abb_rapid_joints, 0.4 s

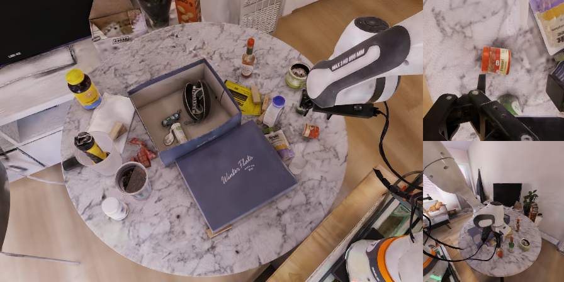R joints -20 10 -10 -147 7 157 15, 381 -227 142, -2 1 -100, 78 63 -1, 68. Camera 240 320 884, 35 -28 -89, -65 -76 -1
MoveAbsJ [-19.7,9.8,-10.0,-147.2,6.8,156.8,15.0], vmax, fine, tool0;
g_MoveTo 67.8;

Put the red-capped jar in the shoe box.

MoveAbsJ [-20.9,14.5,-9.6,-146.4,11.2,161.9,15.0], vmax, fine, tool0;
g_MoveTo 67.4;
